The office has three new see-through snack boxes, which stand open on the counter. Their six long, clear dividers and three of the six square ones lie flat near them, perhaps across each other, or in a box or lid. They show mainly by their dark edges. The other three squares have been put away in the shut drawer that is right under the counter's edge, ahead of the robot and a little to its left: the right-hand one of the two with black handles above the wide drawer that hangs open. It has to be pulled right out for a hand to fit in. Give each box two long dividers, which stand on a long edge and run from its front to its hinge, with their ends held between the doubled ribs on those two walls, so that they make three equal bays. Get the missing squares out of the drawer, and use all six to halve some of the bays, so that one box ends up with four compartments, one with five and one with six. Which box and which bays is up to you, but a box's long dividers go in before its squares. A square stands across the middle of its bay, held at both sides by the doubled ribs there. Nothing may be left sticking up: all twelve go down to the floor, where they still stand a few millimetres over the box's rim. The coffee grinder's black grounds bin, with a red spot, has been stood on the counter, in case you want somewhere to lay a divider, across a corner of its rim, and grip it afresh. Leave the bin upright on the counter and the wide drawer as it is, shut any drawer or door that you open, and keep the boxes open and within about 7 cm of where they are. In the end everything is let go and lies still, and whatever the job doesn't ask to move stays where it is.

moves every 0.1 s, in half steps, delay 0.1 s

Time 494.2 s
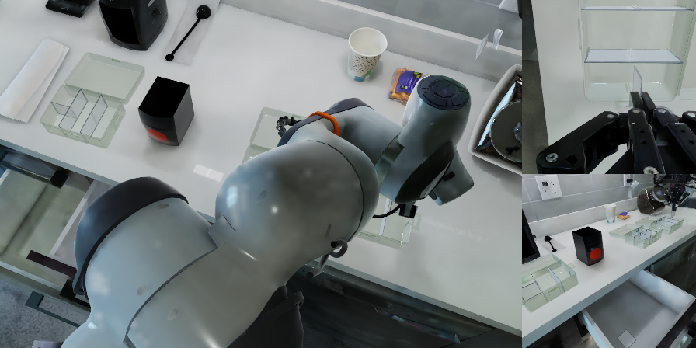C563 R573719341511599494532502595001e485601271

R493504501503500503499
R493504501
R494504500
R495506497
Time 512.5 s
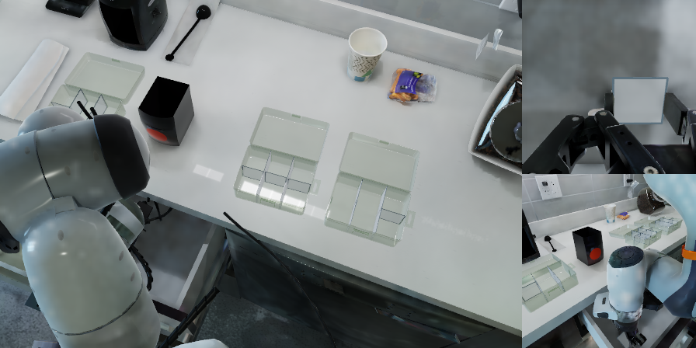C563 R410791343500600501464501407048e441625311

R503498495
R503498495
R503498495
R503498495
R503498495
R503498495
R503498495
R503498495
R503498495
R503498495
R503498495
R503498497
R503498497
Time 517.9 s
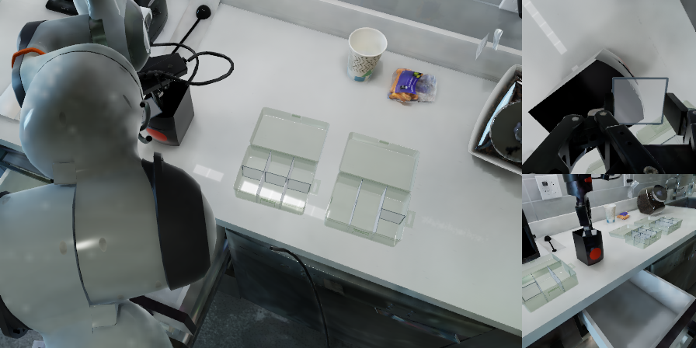C563 R441710392503600497416501445048e463601283

R474508534508498506490
R475508532507498505490
R478508527504498505490
R487506519
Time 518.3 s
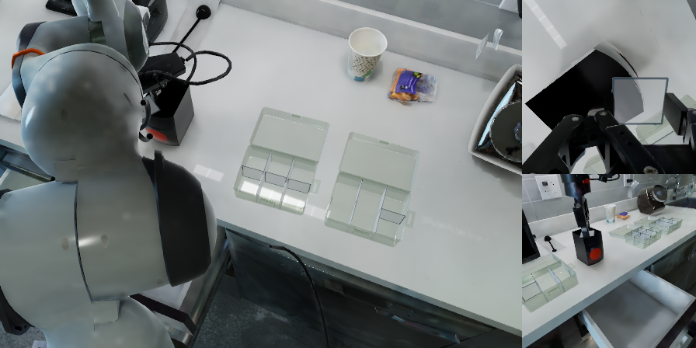C563 R438710394502600500417501444048e463602285

R495504512
R501500507
hold
R502498499
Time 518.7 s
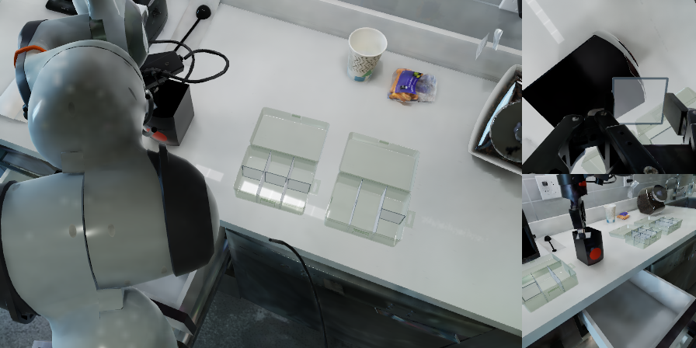C563 R437711396501600500417500444048e464603287

R502498496
R500498494
R502498496
R503498495
R503498495
R503498495
R503498495
R503500495
R503504495
R503506495
R502508496
R502508496500502500515
R502506496500502500515
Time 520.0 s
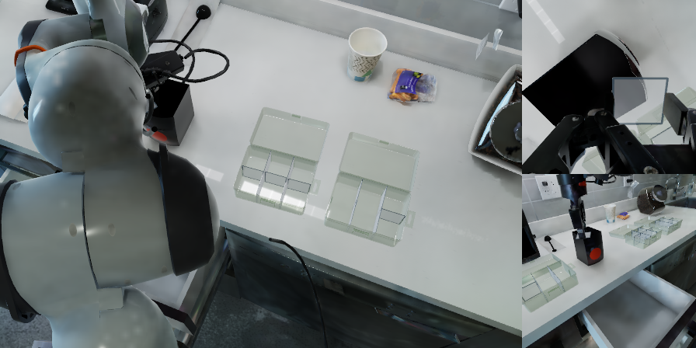C563 R437711396501600500417501444048e464603287

R500506497500500500515
R500506497500500500509
R500506497
R500504497
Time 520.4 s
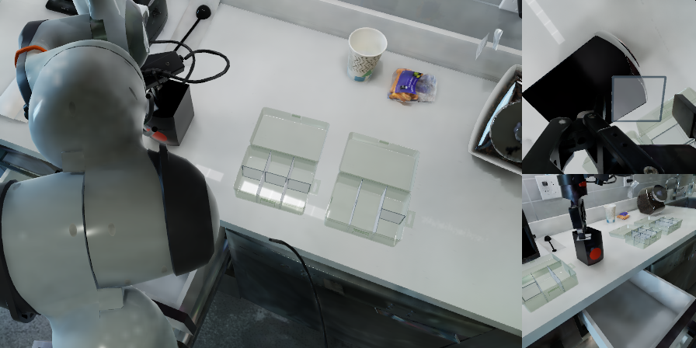C563 R438712396501600500417501445063e464603287

hold
hold
hold
hold
hold
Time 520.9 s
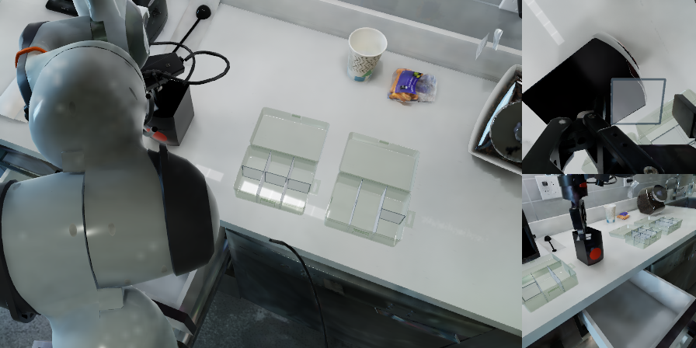C563 R438712396501600500417501445063e464603286

R496476498506500492467
R493454495512500484467
R482456486526500463471
R472464477538500446480
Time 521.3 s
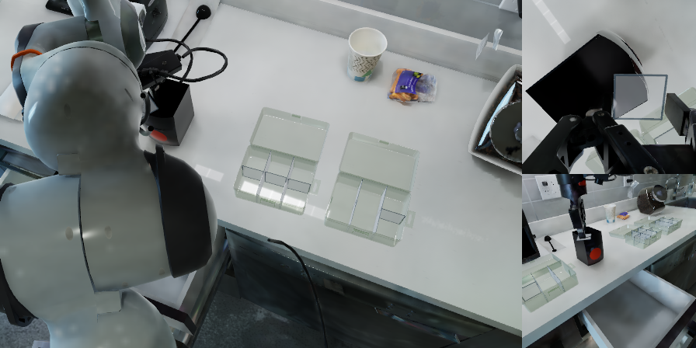C563 R438709397508600505417510445042e462602284

R464480468545500434489
R460488461548500431500
R467492465550500430500
R475492469550502430500
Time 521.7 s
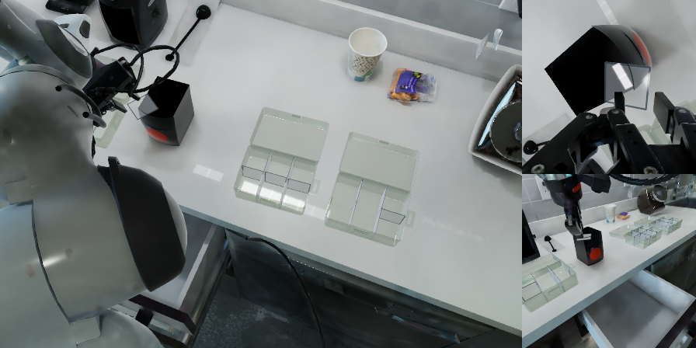C563 R431707393542586529429551451030e456600279

R489496478551504428500
R491502489551504428500
R494514500550504430500
R497526508550504430500
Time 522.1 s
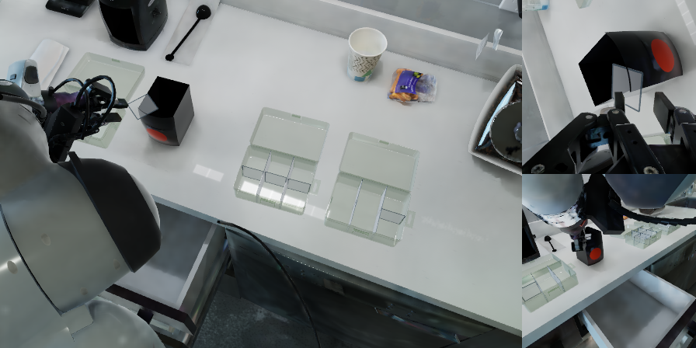C563 R430706389569553549457585470030e450603283

R498534513547504432500
R496538517548504434500
R496532520539506447500
R493526519531508457500
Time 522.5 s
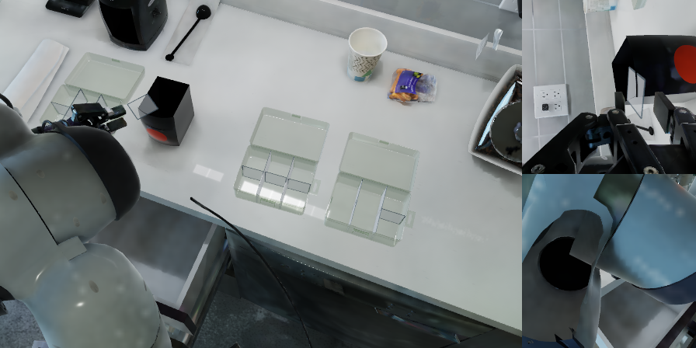C563 R431709389580514559489599493030e443611296

R495514518519508473500
R496504517511508485500
R498494513506508492500
R499488511505508496500
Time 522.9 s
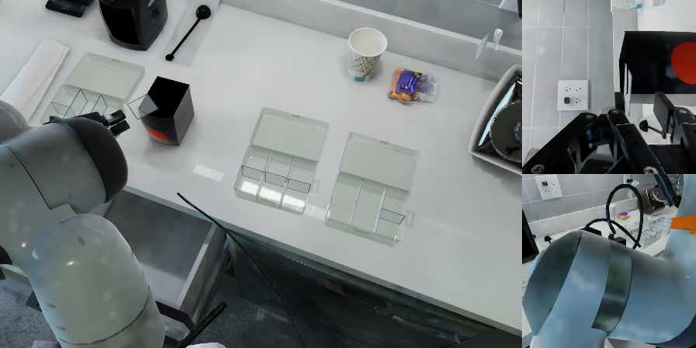C563 R430712390581502559498600500030e437619304

R499490508503508497500
R500492506502506496500
R500498503502506496500
hold
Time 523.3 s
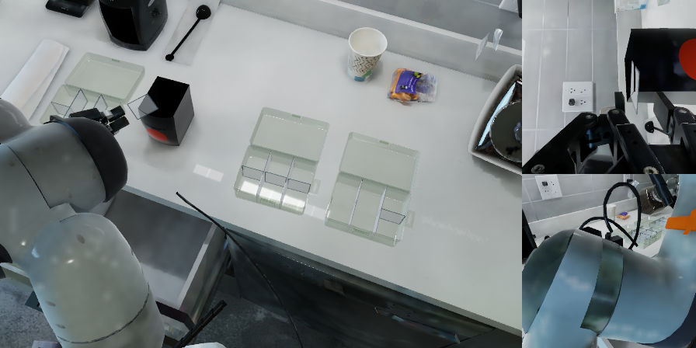C563 R430710391582500557499600502030e437620305

R500506500
R500504500
hold
hold
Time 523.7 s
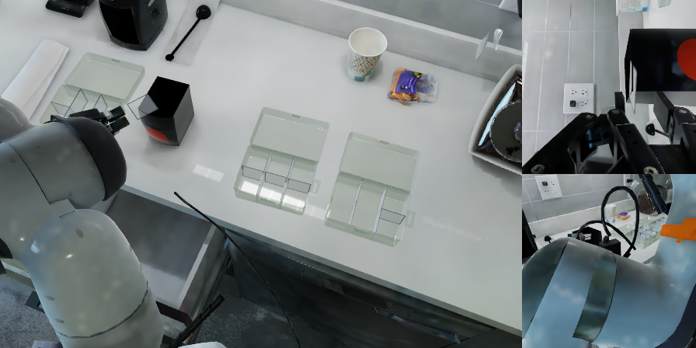C563 R430712391583499556500600502030e436621306

R500496497
R500496497
R502498496
R502498496
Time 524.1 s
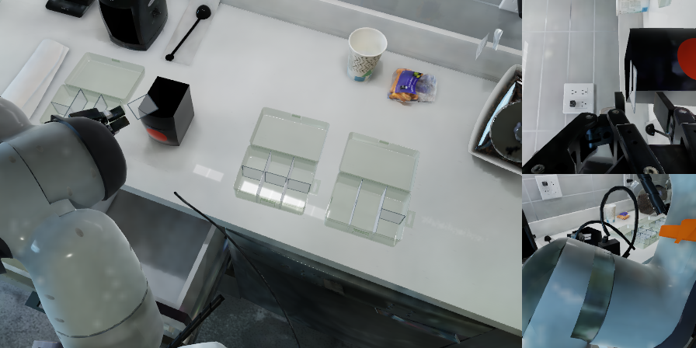C563 R430711392583499556500600502030e436622306

R511498504
R519496510
R527496516
R534496521
R530496522
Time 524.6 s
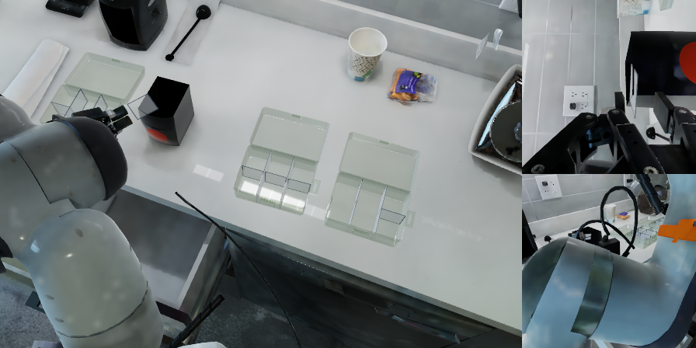C563 R433711392584498555501600502030e437622306

R524498521
R514498519497494503500
R507500517497492503500
R503500516498492504500
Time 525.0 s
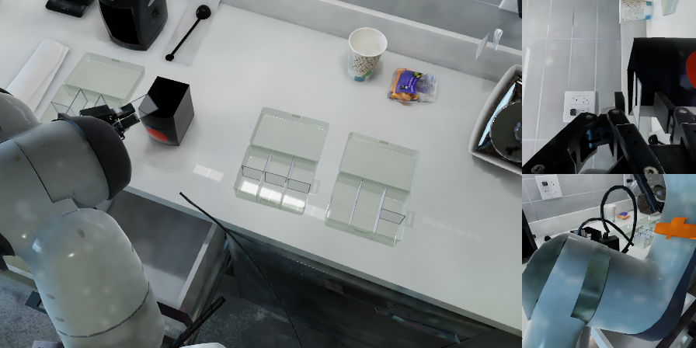C563 R436711393585497553502600502030e437622307

R502500514498492504500
R502500514498492504470
R502500514498492504470
R504498510498494504473
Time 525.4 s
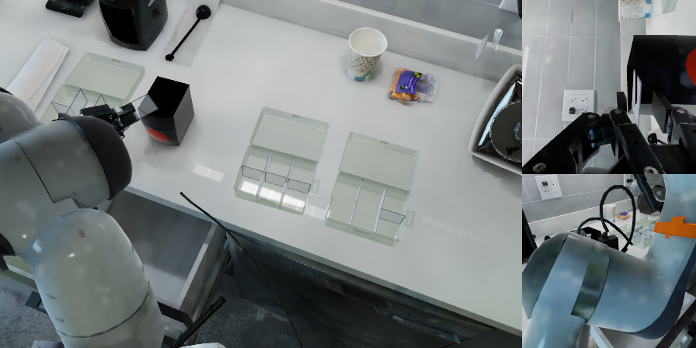C563 R435711394584498555501600502018e438621307

R505498503498496501482
R504498499498496501491
hold
R499500496
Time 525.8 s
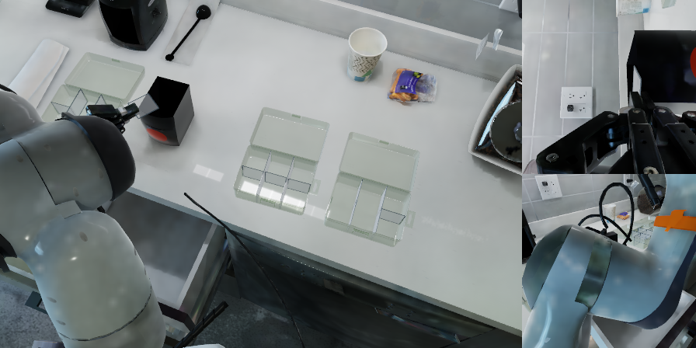C563 R436711395583500556500600501001e439620306

hold
hold
hold
hold
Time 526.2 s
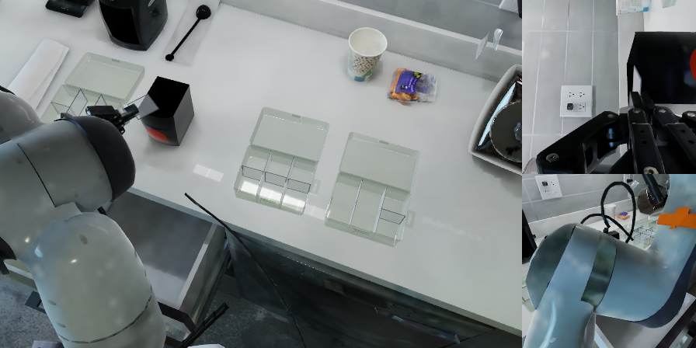C563 R436711395582500557500600500001e439619305

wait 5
R486482493
R477464486500502503499
R476434484486502520499
R481408482472504538499
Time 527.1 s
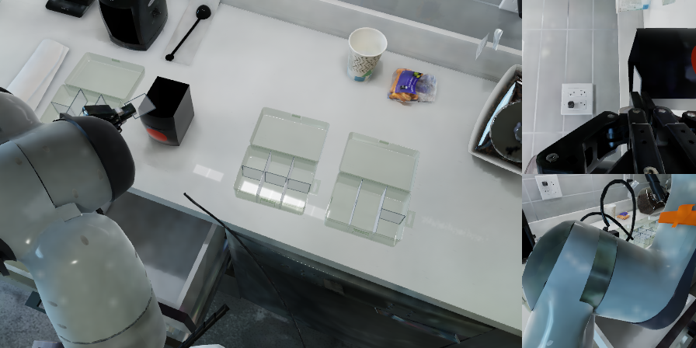C563 R433709394582502557498600500001e441616301

R491388484461504556499
R500374484456502562499
R505388482462500554499
R507414481472498543499
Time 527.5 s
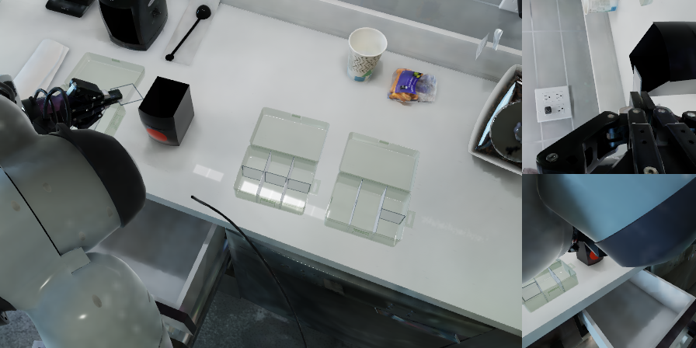C563 R431693395577537552469593480001e448605287

R506458479483498526499
R504494480488500513499
R501514483492500507499
R499520487493502504499
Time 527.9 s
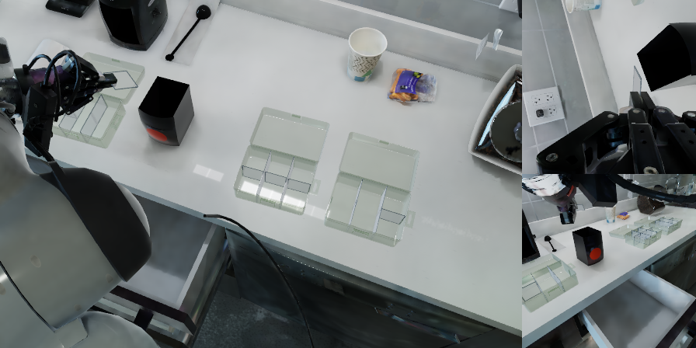C563 R431686393572547551460588475001e451599275

R502516490494502505499
R501510492494502505499
R500506494
hold
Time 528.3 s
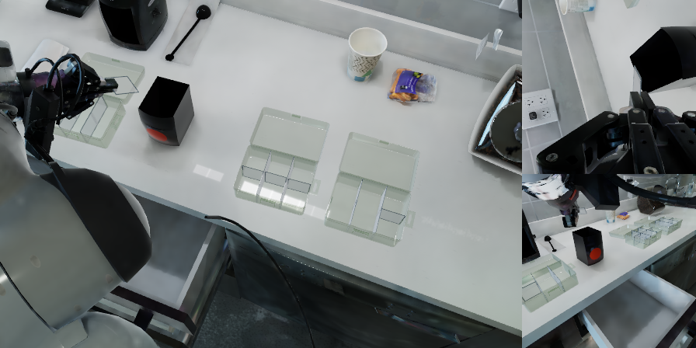C563 R431688392572549549459587473001e451599275

hold
hold
hold
R503498500e500500500
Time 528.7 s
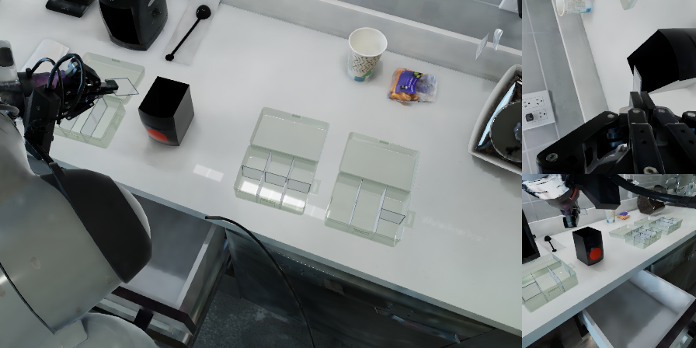C563 R431688392572550549458587473001e451599275

R511502501496502498499e501500502
R523508499490502498499e503500503
R534514497485504498499e504500505
R550518496480506499499e507500505
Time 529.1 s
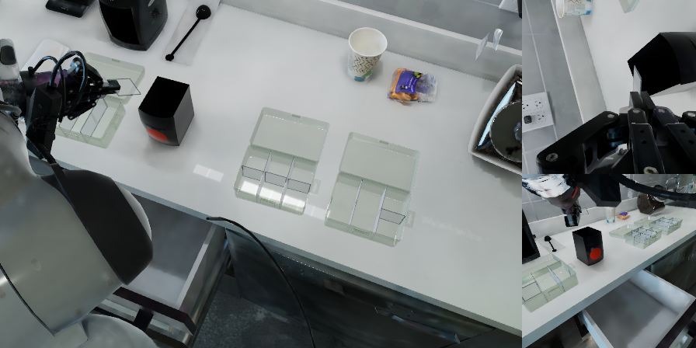C563 R434689391572551546459586470001e452599275

R564522494475506498499e510500505
R574526491469506498499e512500505
R583528488463506500499e514500504
R590532482460506503499e515500502
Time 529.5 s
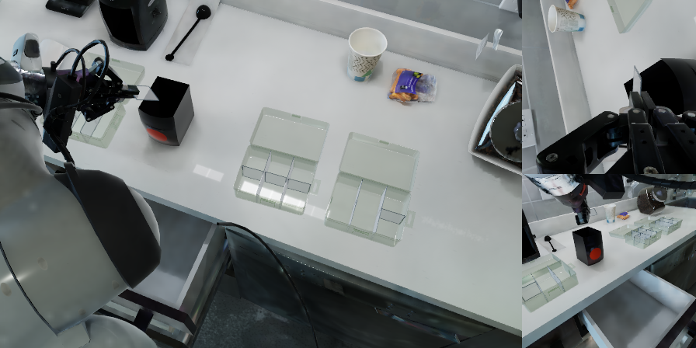C563 R444692390574557535458580458001e453599276

R595534478457506506499e517498501
R601534473454506508499e517498501
R601536467451504511499e518498500
R603538463452502515499e520498498
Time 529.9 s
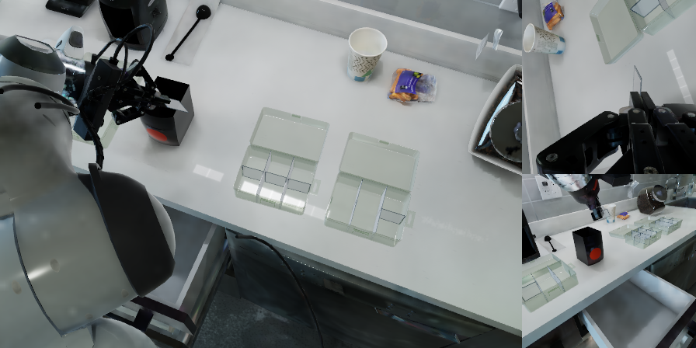C563 R459697386573567517453567442001e456599276

R602538459451502519499e521498497
R604538454452500524499e521498497
R601536451453498528499e523498496
R597536450457496533499e523498493
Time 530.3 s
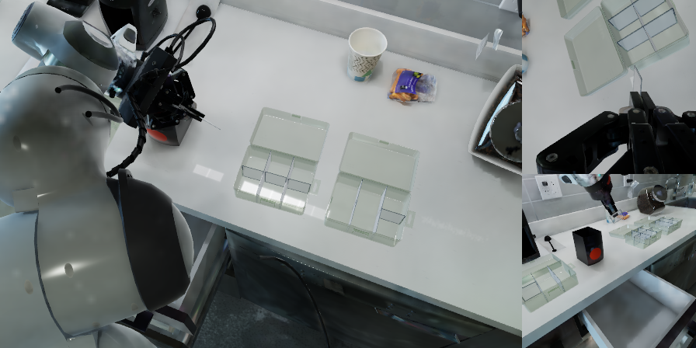C563 R475703380564577498445543429001e460599276

R593534448459494536499e523498493
R589532446465494539499e523498490
R586530446467492542499e523498490
R581528447474490544499e523498490
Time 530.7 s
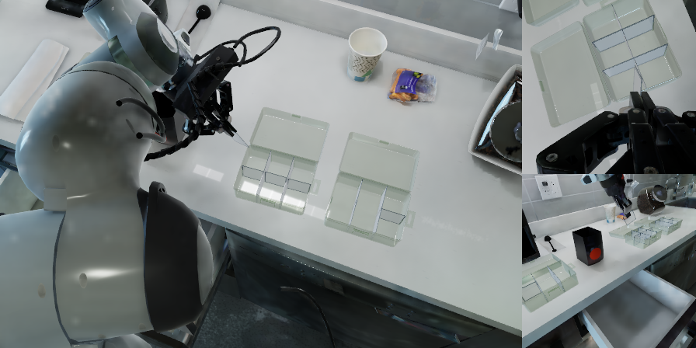C563 R490707373547587483441517421001e464599275

R578524450479488545499e522498489
R574522451484488546499e522498489
R571520454490488546499e521498487
R568518456497486545499e521498487
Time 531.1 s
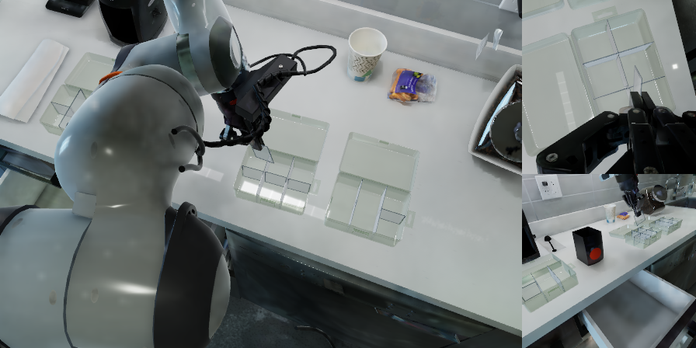C563 R503709367525594477443495418001e468598274

R565514459501486544499e519498486
R564512460506486540499e518498484
R559508461509486537499e518498484
R556508464512486535499e515498484
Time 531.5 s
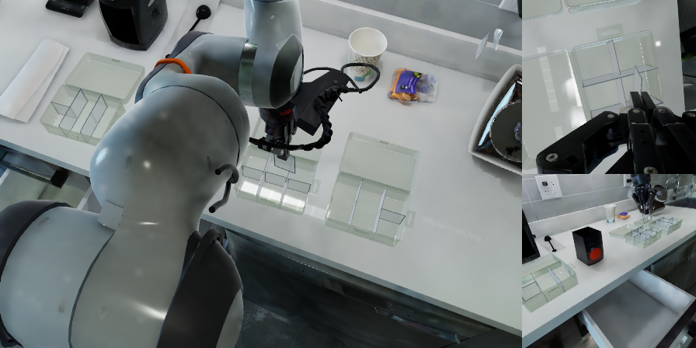C563 R515709362505598482451487414001e471598271

R555506465515486532499e514498485
R552506468517486528499e514498485
R549504471518488524499e512498487
R544504472518488521499e509498486
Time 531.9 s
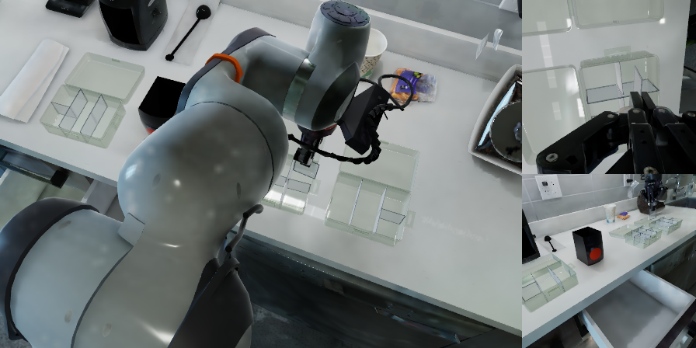C563 R525708358491599492459489410001e473598269

R540504473517490517499e508498488
R533504474516490515499e506498489
R527506476513492512499e505500490
R521506479512492511499e505500493
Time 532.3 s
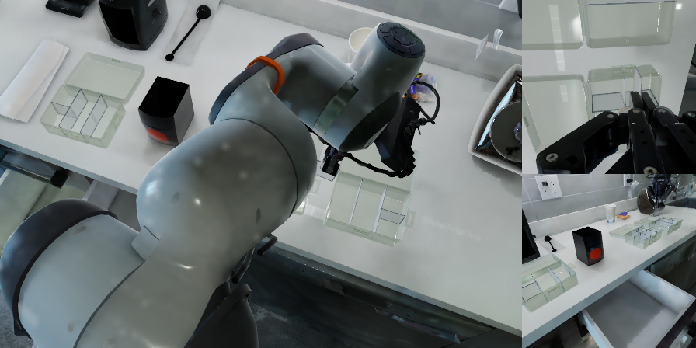C563 R534706355484599503463497407001e475597267

R515508481509494508499e503500495
R508510485507496508499e502500496
R498512489502496506499e502500499
R491514492e502500499
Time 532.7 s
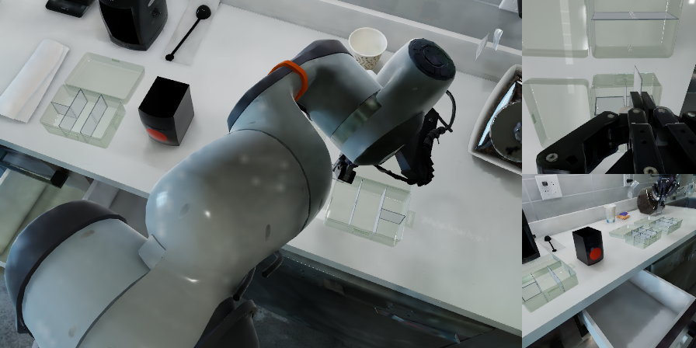C563 R538705353481598509465502406001e475597266

R486514493
R483514496
R482514495
R482514495
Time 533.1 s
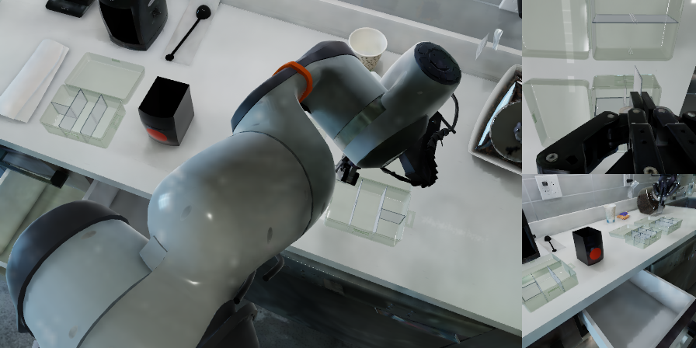C563 R538705353481598509466502406001e475597266

R483514496
R489510496
R494504500
hold
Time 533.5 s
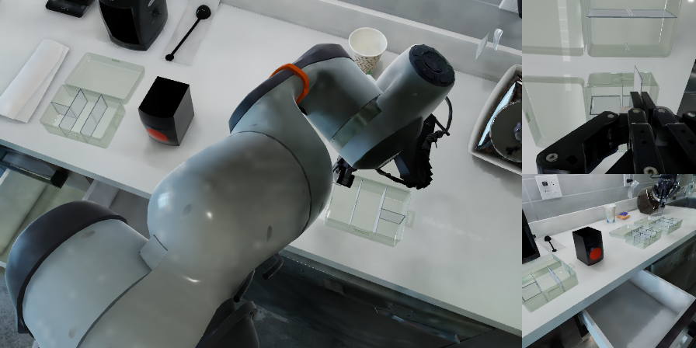C563 R536707353480598508467501406001e475597266

hold
R509510498499502498499
R514522495499502496499
R519530494498502494499
R524538495498500491499
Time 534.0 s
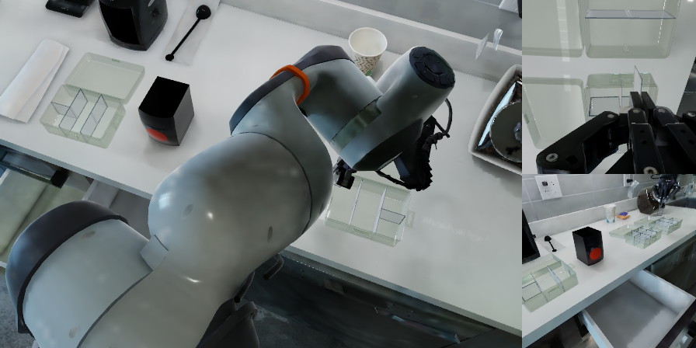C563 R537708352480598508466501406001e476597266

R526536496495500491499
R526532496495498491499
R524526497495498491499
R524524497496498493499
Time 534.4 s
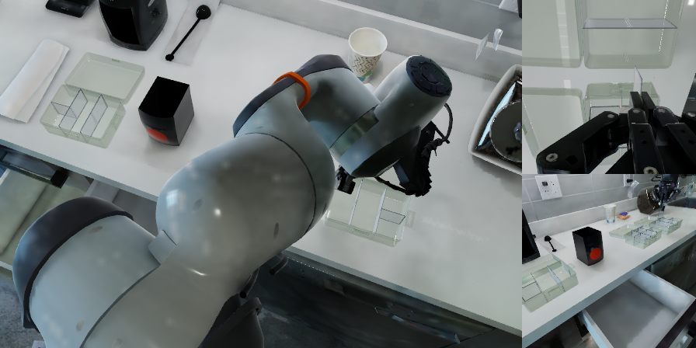C563 R538712351482598507465501406001e476598267

R523520496496500493499
R521518497496500493499
R520518496496498493499
R519516497496498493499
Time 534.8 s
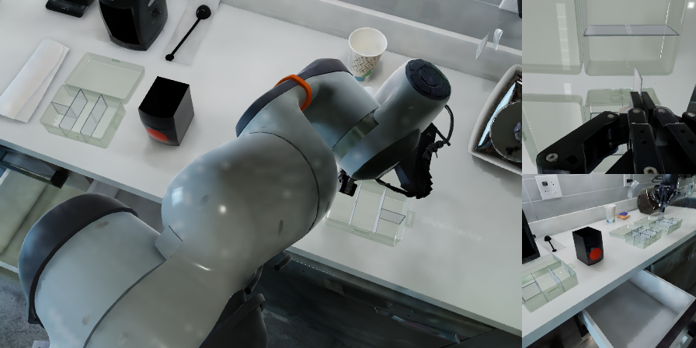C563 R539714351483598507465501406001e477598268

R517514498496498493499
R517512498498498494499
R516510500498498494499
R514510498498498494499
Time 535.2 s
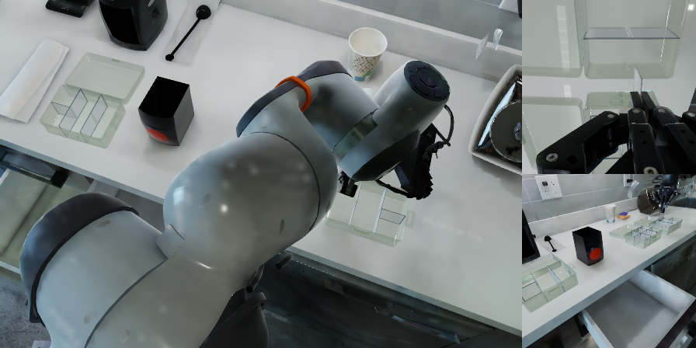C563 R540714351484598507465501406001e477598268

R514510498498498494499
R511508498
R507506499
R506502500
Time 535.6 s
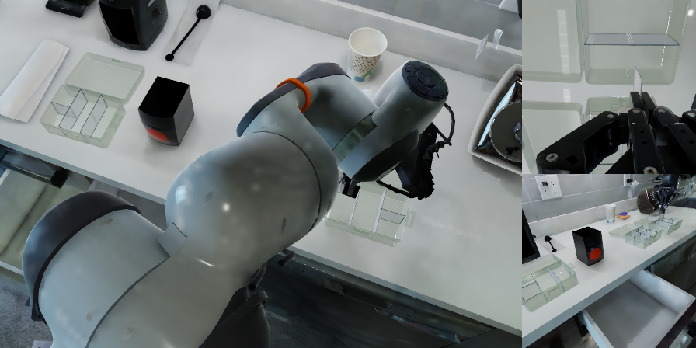C563 R541715351486599506467501406001e477598268

R503500500
hold
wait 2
R503502500
R506506500502502499499
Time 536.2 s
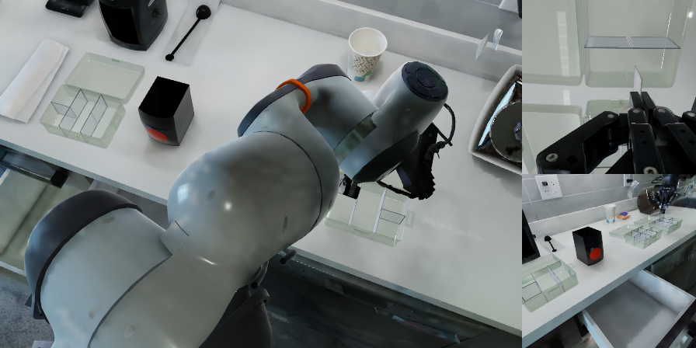C563 R542716350486599506467501406001e478598269

R508510501
R507514499503502497499
R506516498
R505516496
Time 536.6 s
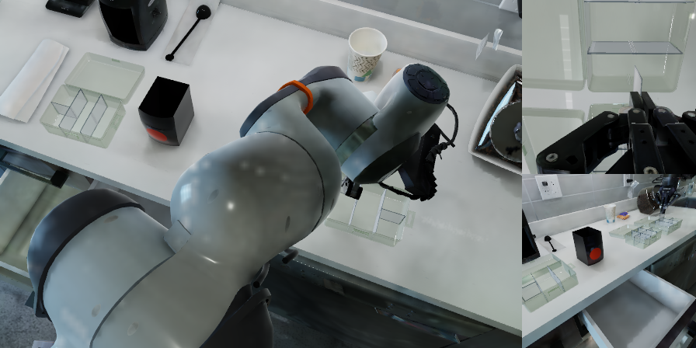C563 R544717351488599507466502406001e478598269

R503512497502500499499
R502510499
R500508497
R497506497
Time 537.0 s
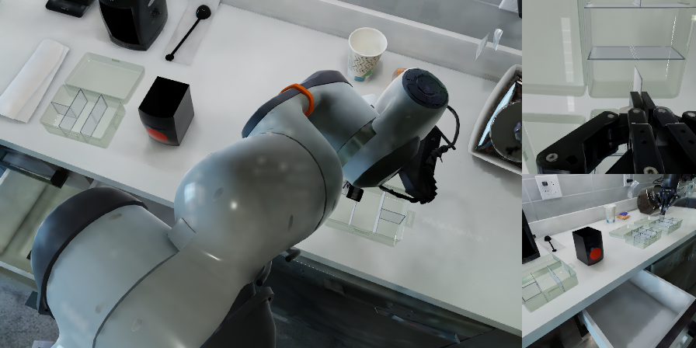C563 R544718350488599507465503406001e479599269

R497504497
R497504497
R497502497
hold
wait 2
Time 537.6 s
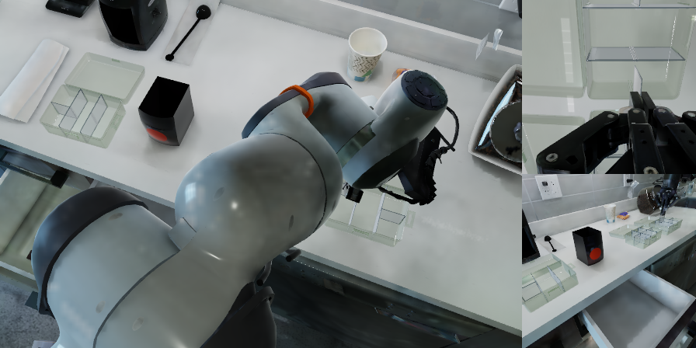C563 R544719350488599507465503406001e479599269

hold
hold
R500498500
R503500500502500499499
R504500499
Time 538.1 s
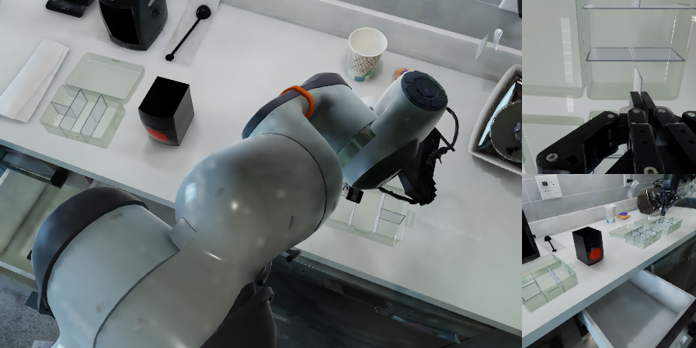C563 R544719350489599507466503406001e479599269

R504500499
R506500498500500497499
R506500498
R506500498
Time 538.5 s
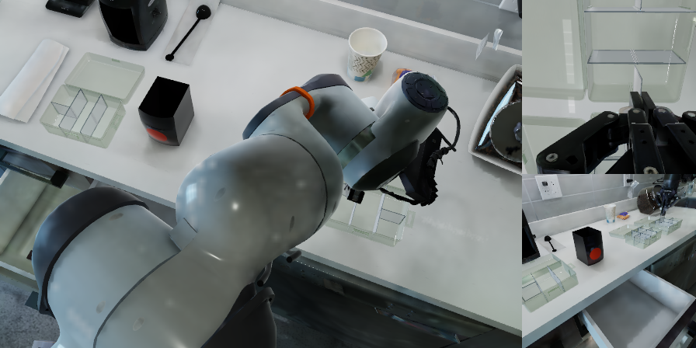C563 R545719350489599508465504406001e479599269

R505500496
R505500496
R505500496
R503500497
R503500497
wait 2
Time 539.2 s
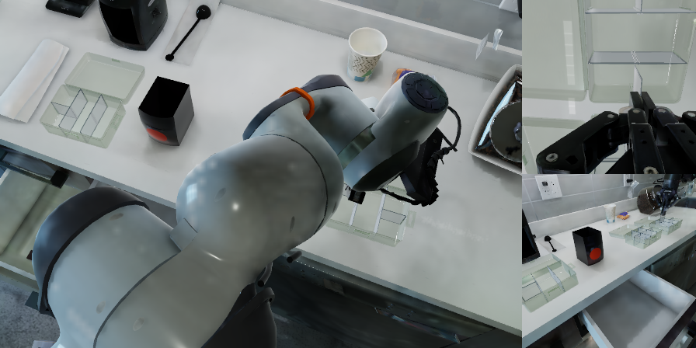C563 R546719350490599508466504406001e479599269

hold
R500500497
hold
R500500494
R500500494
R500500494
R499500496
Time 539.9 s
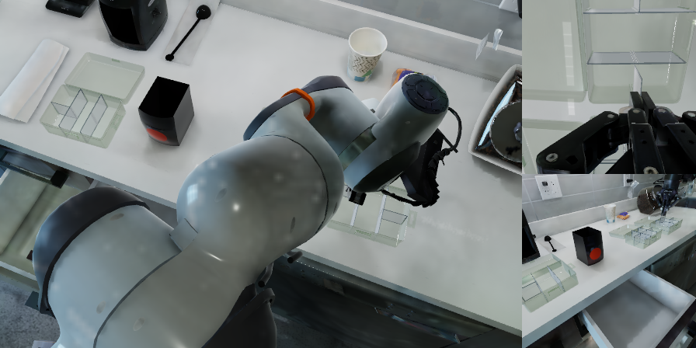C563 R546719349490599507466504406001e479599269

R500498497
R500498500
R501498502
hold
R503498500
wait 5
R503500500499498498499
R504500499499496498499
R503502500
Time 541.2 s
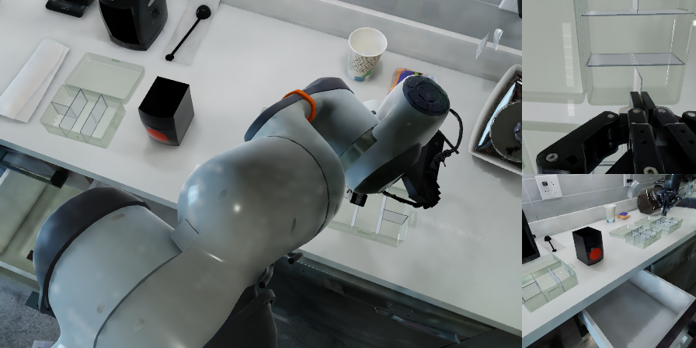C563 R547720349490599507466503406001e479599269

R503506500
R501508502
R501510502499498498499
R501512502
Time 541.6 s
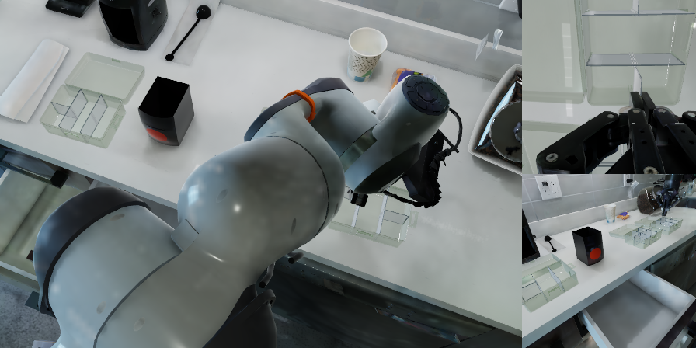C563 R547720348491599507467503406001e479599269

R500516503
R500518503497500497499
R497520503
R498520504
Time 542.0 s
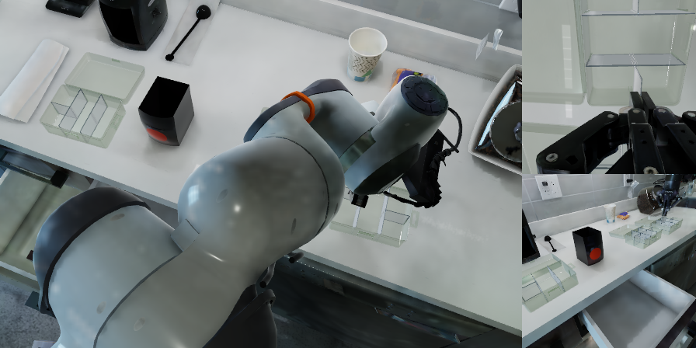C563 R547720348492599506468504405001e479599269

R495516507
R495514507
R497514508
R497512508
R497512508
R497512508
